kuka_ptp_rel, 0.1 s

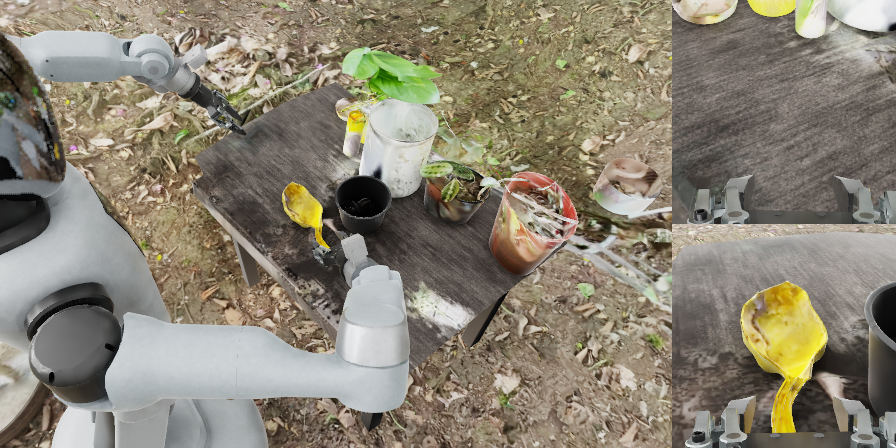R joints -151 -55 76 82 76 20 -25, 501 18 43, 16 85 -51, 98 -17 2, 59. L joints 93 0 -52 -106 -85 42 4, 488 396 136, 53 -22 -82, -33 -94 4, 59. Camera 118 -563 1048, 34 48 -81, 82 -58 0

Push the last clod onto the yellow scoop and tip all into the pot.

R: PTP_REL {A1 1.83, A2 1.61, A3 -0.13, A4 1.56, A5 0.09, A6 -0.75, A7 -0.59}
R: GRIP(60.2)
L: GRIP(59.7)
